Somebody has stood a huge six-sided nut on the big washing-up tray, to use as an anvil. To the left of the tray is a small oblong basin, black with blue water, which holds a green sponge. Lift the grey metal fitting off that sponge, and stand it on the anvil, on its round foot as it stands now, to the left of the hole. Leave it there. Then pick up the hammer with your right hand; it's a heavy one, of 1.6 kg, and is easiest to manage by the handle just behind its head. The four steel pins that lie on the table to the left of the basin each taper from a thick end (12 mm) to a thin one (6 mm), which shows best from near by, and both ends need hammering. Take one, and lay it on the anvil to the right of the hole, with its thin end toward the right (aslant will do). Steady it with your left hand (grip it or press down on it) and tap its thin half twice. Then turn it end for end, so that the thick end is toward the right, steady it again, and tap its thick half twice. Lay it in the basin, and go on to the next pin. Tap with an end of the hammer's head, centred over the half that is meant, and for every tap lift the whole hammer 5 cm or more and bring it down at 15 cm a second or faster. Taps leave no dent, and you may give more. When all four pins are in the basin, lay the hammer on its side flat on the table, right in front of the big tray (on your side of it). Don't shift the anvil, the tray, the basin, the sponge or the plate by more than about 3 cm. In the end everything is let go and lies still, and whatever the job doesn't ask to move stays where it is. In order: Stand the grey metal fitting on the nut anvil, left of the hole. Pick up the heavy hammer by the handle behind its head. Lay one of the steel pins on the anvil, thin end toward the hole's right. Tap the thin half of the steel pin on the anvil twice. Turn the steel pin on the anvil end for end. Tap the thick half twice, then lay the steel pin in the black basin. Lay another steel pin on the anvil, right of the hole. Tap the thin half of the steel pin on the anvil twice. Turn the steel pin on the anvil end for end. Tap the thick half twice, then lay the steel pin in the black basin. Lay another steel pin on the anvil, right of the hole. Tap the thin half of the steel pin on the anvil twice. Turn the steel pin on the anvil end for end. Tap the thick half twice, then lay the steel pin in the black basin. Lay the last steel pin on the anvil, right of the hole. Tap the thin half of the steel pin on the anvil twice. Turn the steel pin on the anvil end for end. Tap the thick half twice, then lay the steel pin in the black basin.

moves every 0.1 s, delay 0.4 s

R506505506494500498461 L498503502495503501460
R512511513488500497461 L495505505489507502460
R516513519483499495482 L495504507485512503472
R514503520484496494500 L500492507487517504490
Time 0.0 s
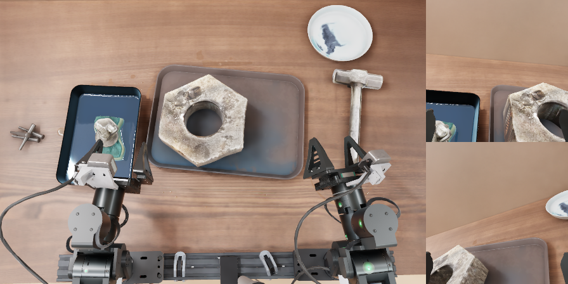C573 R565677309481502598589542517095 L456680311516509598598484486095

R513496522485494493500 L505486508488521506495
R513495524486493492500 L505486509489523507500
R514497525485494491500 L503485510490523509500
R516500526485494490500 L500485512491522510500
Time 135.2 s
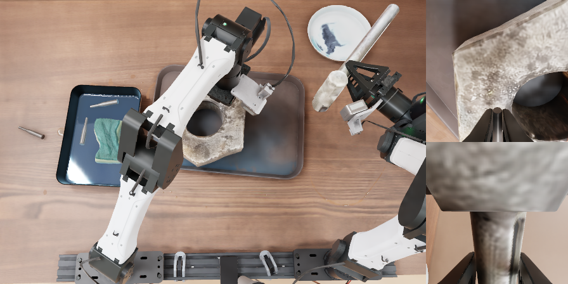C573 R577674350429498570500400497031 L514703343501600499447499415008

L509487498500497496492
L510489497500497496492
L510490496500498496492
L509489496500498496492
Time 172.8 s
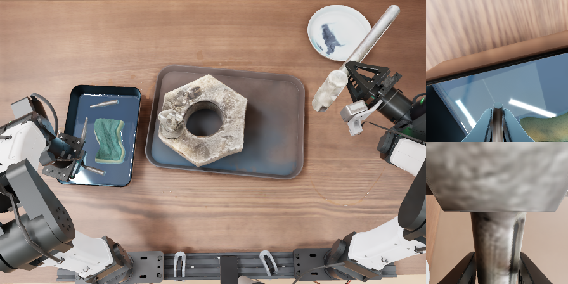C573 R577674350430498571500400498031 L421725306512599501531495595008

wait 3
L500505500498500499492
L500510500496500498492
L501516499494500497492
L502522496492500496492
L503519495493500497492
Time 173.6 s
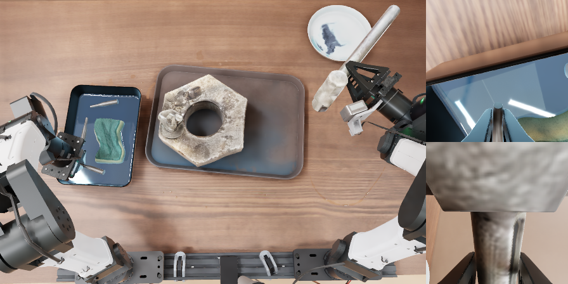C573 R577674350430498571500400498031 L420724307512599502531495595008

L502512496496500498492
L502508498497500499514
L502507498498500499508
L502505498498500499505
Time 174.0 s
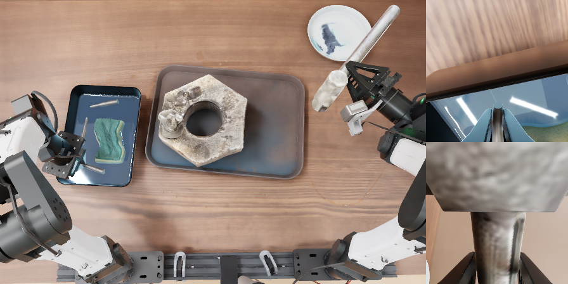C573 R577674350430498571500400498031 L420726307513599499531497595008

L502504497497500498500
L502493498501500500500
L502482499504500502500
L499463500510500505500
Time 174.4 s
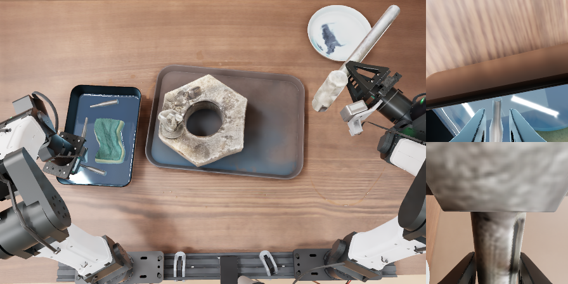C573 R577674350430498571500400498031 L420728307514599498530498595019

L496447502514500508500
L486457508511501506500
L477474515507502505500
L469493520502503503513
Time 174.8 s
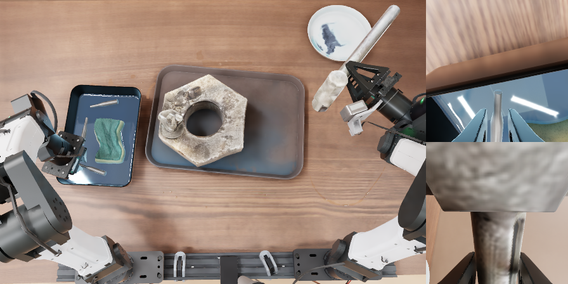C573 R577674350430498571500400498031 L420726307514599498530498595017

L469504519497504501513
L469512518495505500507
L468513518495505500500
L468516517495505501500
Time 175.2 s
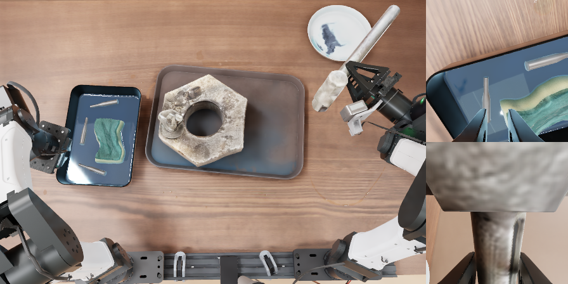C573 R577674350430498571500400498031 L414709311505599513531486594020

L468518516495504501500
L479517509495504501500
L483517506496503501500
L484517506496503501500
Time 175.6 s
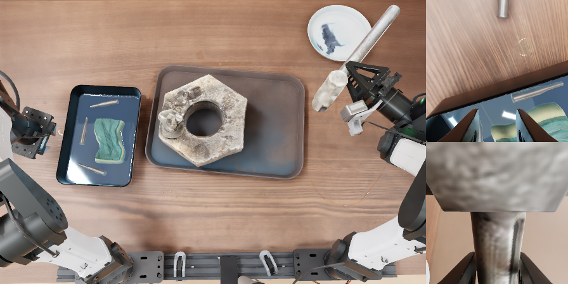C573 R577674350430498571500400498031 L405710318505599512533487593029

L483518506496502501500
L486518503495502501500
L489517502495502501500
L490514502496502501500
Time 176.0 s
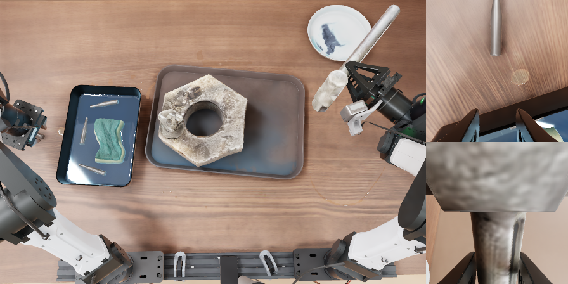C573 R577674350430498571500400498031 L397713324505599510537489592029

L491514501496501500500
L491514500496501500500
L492515500496501500500
L492515500496501500500
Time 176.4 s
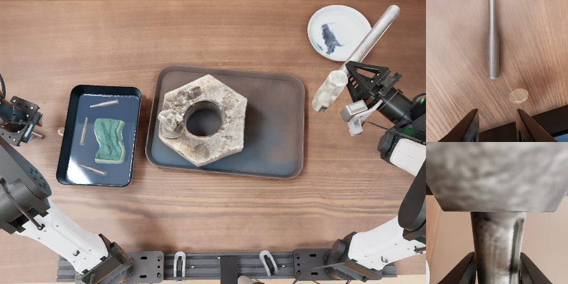C573 R577674350430498571500400498031 L392716327504600508538491592029

L494514499496501500500
L495512497497501500500
L497511496497500500500
L498510496497500500500
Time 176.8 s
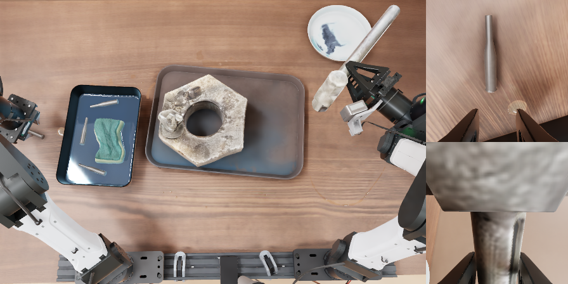C573 R577674350430498571500400498031 L390718329503600508539491592029

L499510496496500499500
L500510496496500499500
L499508497
L500505497
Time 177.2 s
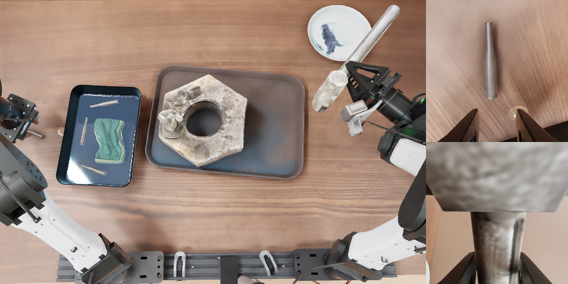C573 R577674350430498571500400498031 L389719329503600508540492591029

L499502498
hold
hold
hold
